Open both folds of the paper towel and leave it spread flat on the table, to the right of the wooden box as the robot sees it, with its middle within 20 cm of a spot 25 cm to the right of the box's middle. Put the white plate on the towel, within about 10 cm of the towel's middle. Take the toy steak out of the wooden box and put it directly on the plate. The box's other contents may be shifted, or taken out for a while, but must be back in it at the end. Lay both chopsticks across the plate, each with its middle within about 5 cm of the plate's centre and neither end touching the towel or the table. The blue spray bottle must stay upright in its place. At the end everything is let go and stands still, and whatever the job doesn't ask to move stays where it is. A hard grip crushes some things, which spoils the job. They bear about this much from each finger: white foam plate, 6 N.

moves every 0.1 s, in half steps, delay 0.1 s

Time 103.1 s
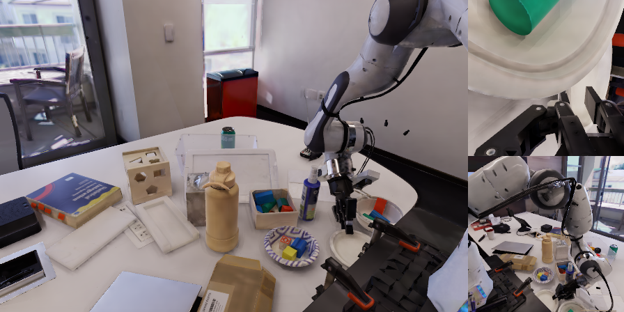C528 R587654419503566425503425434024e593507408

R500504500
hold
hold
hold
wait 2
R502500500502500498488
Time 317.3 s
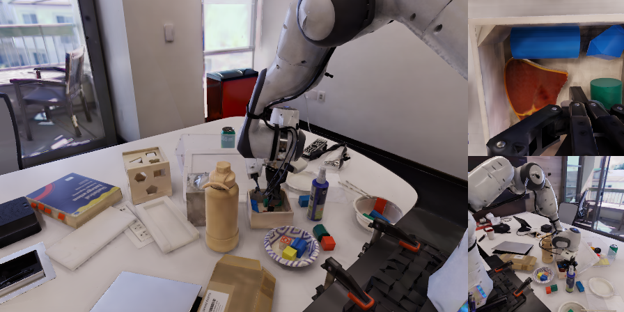C528 R532658450493600494497506600000e549501387

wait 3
R498502502
R496502500
R494502500
R490502501
R490502501
R488502503
R488502503
R486502503
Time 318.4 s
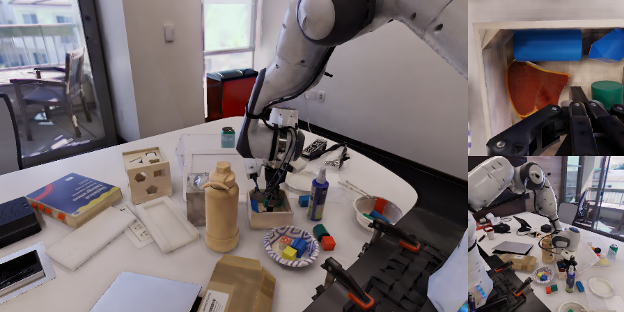C528 R531657449493600494496506600000e549500386

R486504503
R488504505
R490504505
R492506506
R494506506
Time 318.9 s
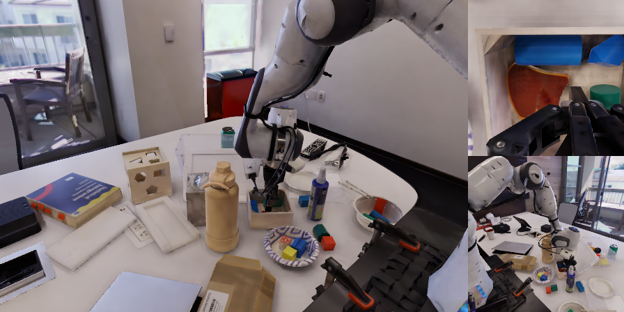C528 R530657449493600494495506600000e548500386

R494506506
R494506506
R494506506
R498506504
R500508504
R502508502
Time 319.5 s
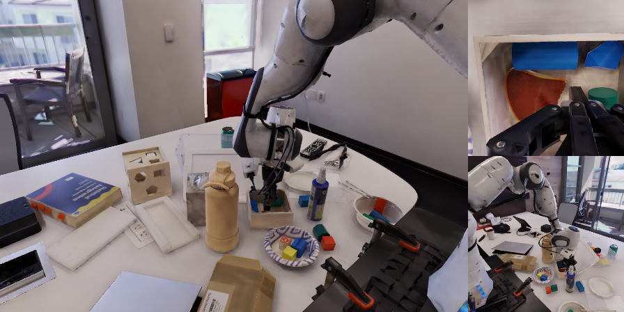C528 R529657450492600494496505600000e548500386

R502508502
R502504502
hold
hold
hold
